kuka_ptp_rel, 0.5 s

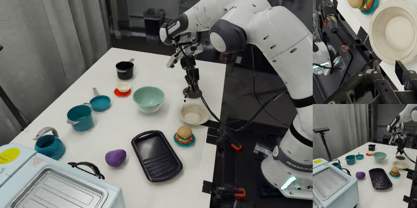R joints -24 52 -30 -79 24 75 87, 373 -335 134, -43 62 -66, 36 -55 -75, 31. Camera 327 517 751, 21 -73 -65, -96 -28 0

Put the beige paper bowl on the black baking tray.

PTP_REL {A1 -10.54, A2 4.13, A3 -0.25, A4 1.38, A5 10.64, A6 -0.72, A7 8.06}
GRIP(30.0)
